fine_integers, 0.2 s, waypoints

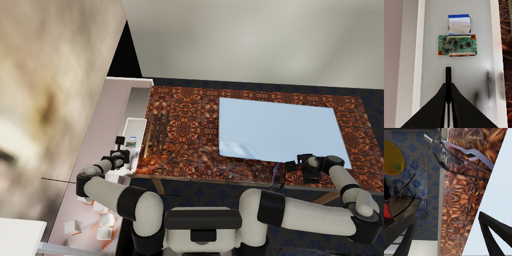R 286 -489 162, 0 0 -100, 100 1 0, 89. L 447 407 17, 56 -4 -83, -7 -100 0, 7. Camera -94 23 1205, 52 1 -86, 1 -100 -1
28644,-48917,16190,22021,22352,-10,8902,44692,40655,1728,29773,-1035,9156,728

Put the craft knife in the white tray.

28619,-48938,16196,22021,22354,-28,8895,44872,40561,1805,29750,-1048,9246,1808
